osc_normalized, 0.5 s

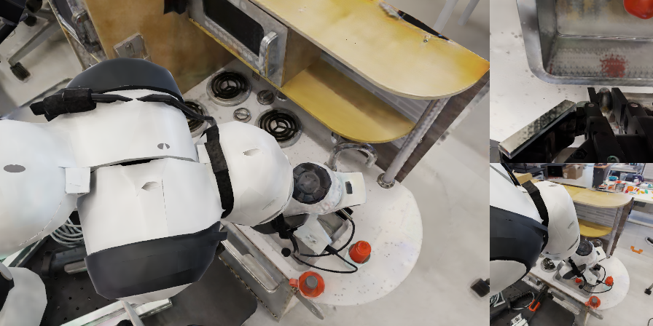R 650 -192 34, 41 5 -91, -11 99 1, 20. Camera 242 -355 897, 33 38 -87, 76 -65 0

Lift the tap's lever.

[0.027, 0.000, 0.141, -0.003, 0.009, 0.002, 1.00]
